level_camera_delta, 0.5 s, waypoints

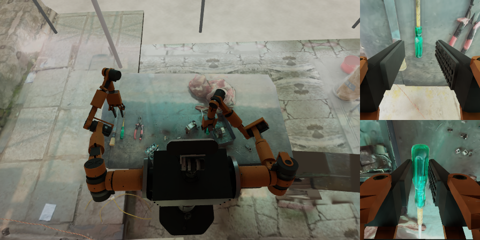R 166 1204 537, 0 100 0, -98 0 -18, 18. L -425 1184 643, 1 94 -35, 100 0 3, 38. Camera 1322, -1 89 46, 100 1 0

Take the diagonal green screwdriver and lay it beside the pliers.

R328484480492498539482 L500500500500500500501
